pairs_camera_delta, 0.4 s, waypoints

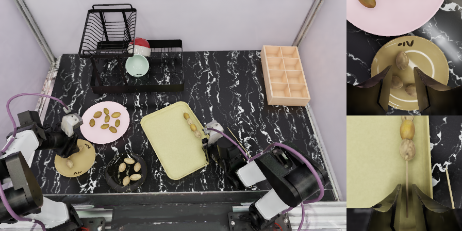R 126 119 1025, -41 -40 82, 88 -41 24, 17. L -369 113 987, 45 1 89, 72 58 -38, 34. Camera 956, -1 -53 -85

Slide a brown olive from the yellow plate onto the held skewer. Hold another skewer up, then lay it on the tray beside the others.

R: position x=+21 y=+18 z=-44 rotation rx=-8.8 ry=+2.2 rz=-6.1 grip=+1 | L: position x=+0 y=+0 z=+0 rotation rx=+0.0 ry=+0.1 rz=+0.0 grip=+1
